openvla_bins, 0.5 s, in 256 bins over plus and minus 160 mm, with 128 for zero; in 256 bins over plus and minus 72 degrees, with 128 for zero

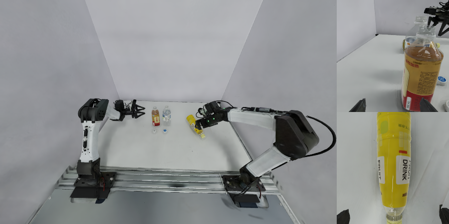R 249 93 757, -19 35 92, 93 -23 28, 101. L -210 -11 858, 98 -7 17, 18 65 -74, 63. Camera 676, 1 -75 -66

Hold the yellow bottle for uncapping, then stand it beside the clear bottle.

114 132 173 128 129 129 255 128 128 128 128 128 128 130
